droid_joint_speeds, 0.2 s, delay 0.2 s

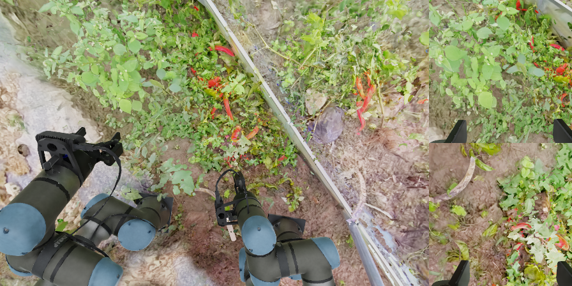R joints 110 -120 132 -109 -85 -88, 229 -36 232, 9 15 -99, 94 31 13, 88. L joints 72 -127 111 -101 -80 -17, 372 357 451, 49 1 -87, 2 -100 0, 87. Camera 461 53 1092, -11 2 -99, 16 -99 -3

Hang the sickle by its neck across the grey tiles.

[0.42, 0.06, 0.26, -0.10, -0.02, -0.94, 0.00, 0.00, 0.00, 0.00, 0.00, 0.00, 0.00, 0.00]
